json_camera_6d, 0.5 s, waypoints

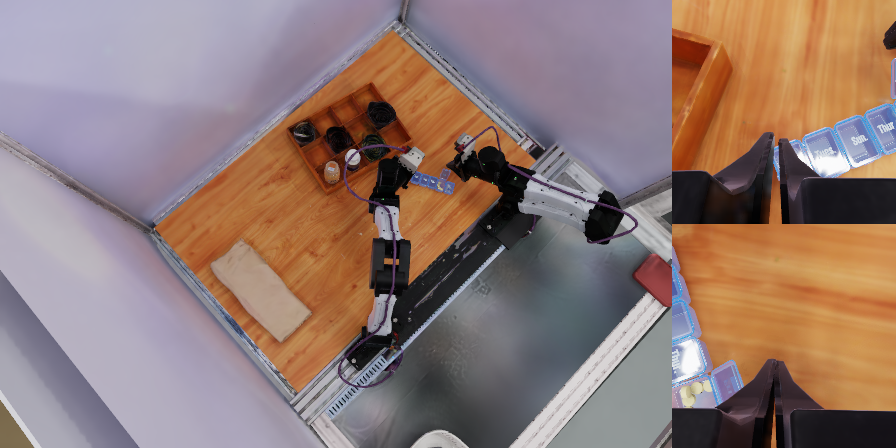R 373 -195 1507, -66 -38 64, 63 -76 19, 0. L 235 -188 1470, 59 -61 53, 77 62 -14, 0. Camera 1467, 1 -24 -97
{"right": {"position": [0.373, -0.195, 1.507], "rotation": [-0.411, -0.531, -0.741, 0.626, -0.755, 0.194], "gripper": 0.000}, "left": {"position": [0.235, -0.188, 1.470], "rotation": [0.239, -0.494, -0.836, 0.774, 0.617, -0.143], "gripper": 0.000}}

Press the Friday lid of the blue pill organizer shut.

{"right": {"position": [0.373, -0.195, 1.507], "rotation": [-0.411, -0.530, -0.741, 0.627, -0.755, 0.192], "gripper": 0.000}, "left": {"position": [0.244, -0.176, 1.486], "rotation": [0.247, -0.502, -0.829, 0.750, 0.641, -0.164], "gripper": 0.000}}
